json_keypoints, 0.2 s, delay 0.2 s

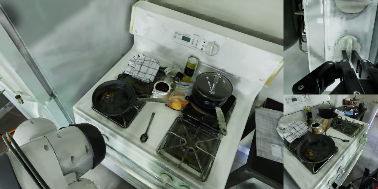R 356 412 -54, 98 -2 -21, -20 3 -98, 15. Camera 151 -12 797, 52 28 -81, 48 -88 1
{"arm": {"points": [238.8, 414.6, -29.7, 359.8, 411.2, -37.3, 352.7, 412.0, -71.4]}}

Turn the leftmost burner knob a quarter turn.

{"arm": {"points": [241.5, 411.5, -31.7, 364.9, 403.4, -29.7, 351.4, 405.1, -87.9]}}
